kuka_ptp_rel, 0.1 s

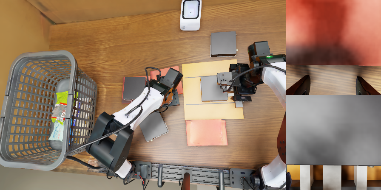R joints 2 115 74 -50 -20 -89, 356 -179 34, 0 33 -95, 100 3 1, 100. L joints -29 111 65 -42 -3 -39, 299 87 15, 7 1 -100, 17 -99 0, 50. Camera 145 -11 858, 21 24 -95, 4 -97 -24

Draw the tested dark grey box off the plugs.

R: PTP_REL {A1 -0.03, A2 -0.06, A3 -0.10, A4 0.10, A5 0.00, A6 -0.03}
R: GRIP(99.9)
